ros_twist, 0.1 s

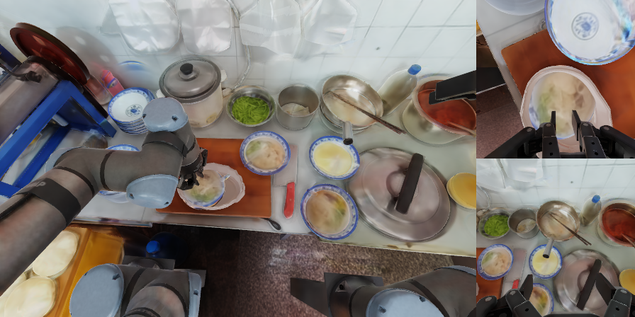R 373 -359 431, 48 1 -88, 3 -100 0, 88. L 309 168 126, -1 0 -100, 93 -37 -1, 26. Camera 73 0 744, 45 7 -89, 8 -100 -4

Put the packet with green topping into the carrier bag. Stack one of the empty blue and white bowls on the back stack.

right_twist: {linear: {x: 0.000, y: 0.000, z: 0.000}, angular: {x: 0.00, y: 0.00, z: 0.00}}
right_gripper: {position: 0.088}
left_twist: {linear: {x: 0.026, y: 0.014, z: 0.008}, angular: {x: 0.08, y: 0.05, z: 0.47}}
left_gripper: {position: 0.026}
